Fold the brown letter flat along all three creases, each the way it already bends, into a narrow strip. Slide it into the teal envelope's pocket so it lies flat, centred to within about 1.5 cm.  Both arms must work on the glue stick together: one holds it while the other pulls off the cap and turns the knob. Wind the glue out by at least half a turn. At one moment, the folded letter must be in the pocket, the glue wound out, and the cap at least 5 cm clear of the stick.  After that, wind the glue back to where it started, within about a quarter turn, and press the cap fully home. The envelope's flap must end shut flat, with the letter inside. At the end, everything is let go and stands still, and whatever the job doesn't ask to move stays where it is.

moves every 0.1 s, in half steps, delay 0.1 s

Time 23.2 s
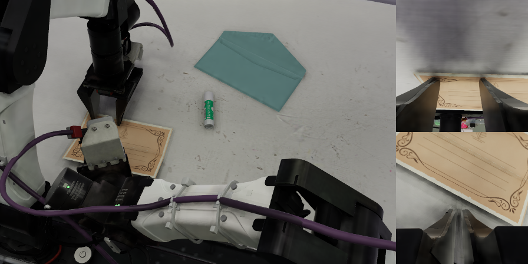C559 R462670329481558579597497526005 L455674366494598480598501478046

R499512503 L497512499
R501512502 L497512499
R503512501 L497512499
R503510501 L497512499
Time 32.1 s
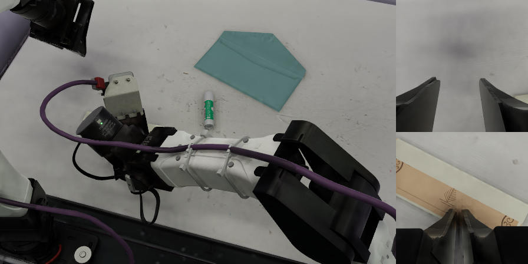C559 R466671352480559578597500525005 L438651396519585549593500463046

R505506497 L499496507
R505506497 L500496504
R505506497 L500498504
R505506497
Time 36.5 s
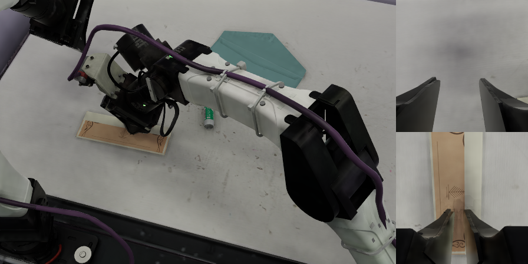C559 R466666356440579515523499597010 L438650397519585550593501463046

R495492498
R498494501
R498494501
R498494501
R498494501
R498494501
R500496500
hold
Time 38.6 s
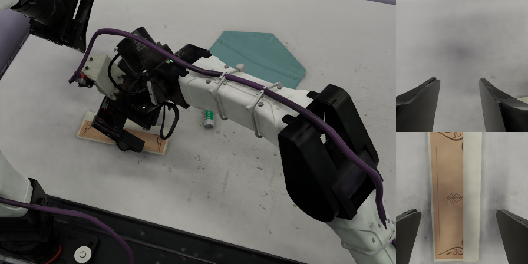C559 R465668356438577516523498597090 L438650397519585550593501463046

R501544493
R501538493
R501538493
R501538490
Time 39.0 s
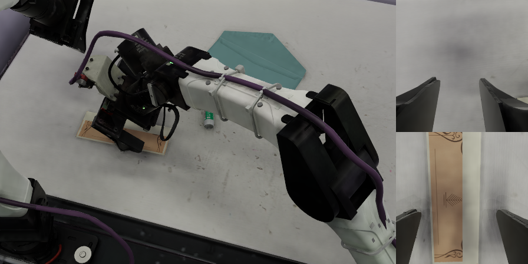C559 R465669357438577516523498597090 L438650397519585550593501463046

R503538489495500496500
R503538489495500496500
R503536489495500496500
R502528495
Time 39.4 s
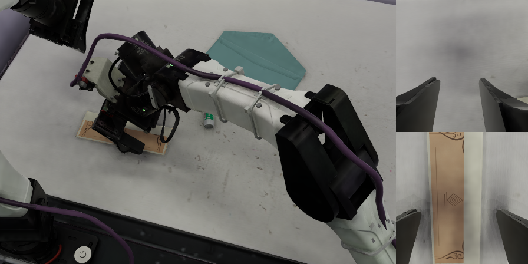C559 R465672356439578515522498597090 L438650397519585550593501463046

R501518497
R500508500
R502508499
R502508499
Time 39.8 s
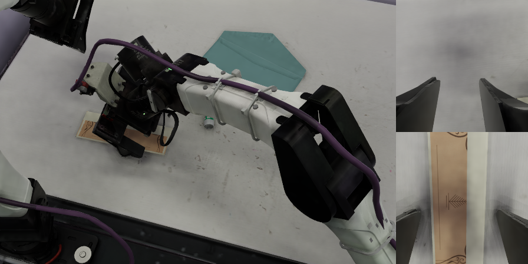C559 R465672356439578515522499597090 L438650397519585550593501463046

R502512499499500498487
R502514499499500498487
R503514501499500498490
R506514499
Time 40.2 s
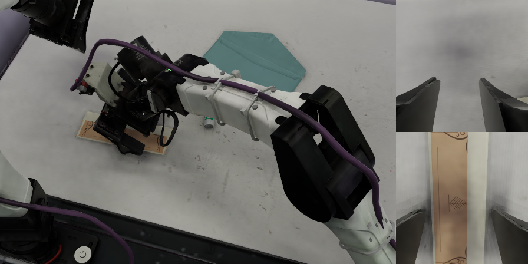C559 R464672356438577515522499597077 L438650397519585550593501463046

R506514499
R506514499
R506514499
R506514499
R506514499
R506514499
R506514499500500496494
R506514499500500496494
R508514498500500496488
R508514498500500496488
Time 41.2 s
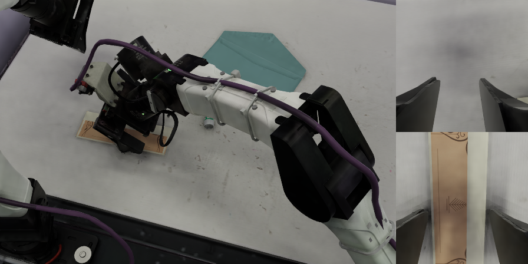C559 R464672356437577515522499598071 L438650397519585550593501463046

R510514497497500495488
R510512497499500494488
R510512497499502494488
R511512496499502494494
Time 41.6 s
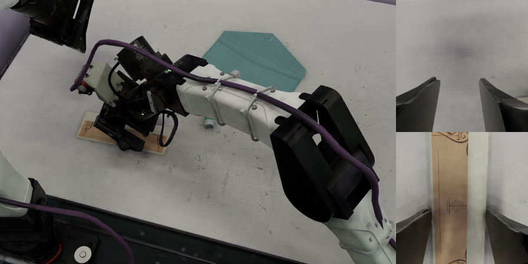C559 R464672356437576515522499598063 L438650397519585550593501463046

R511514496499502494494
R511498496499502494494
R511482496499502494504
R526442506501506493500
R541402516502510492500
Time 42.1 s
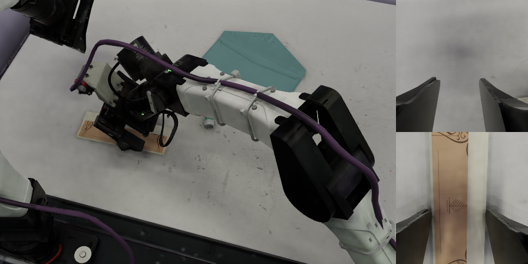C559 R464672356437576515522499598063 L438650397519585550593501463046

R563398534504514491500
R575396552507516496500
R570400559511514503500
R575396573516514507500
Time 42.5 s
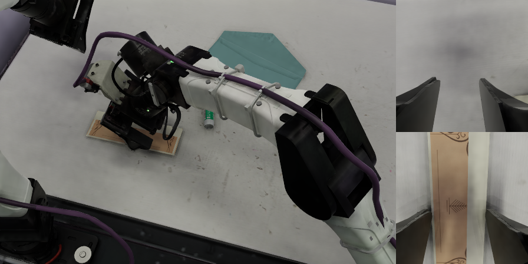C559 R472672358445582514526501596063 L438650397519585550593501463046

R576392574518514508500
R577392572519512510500
R558392559519508510500
R557392560519506510500
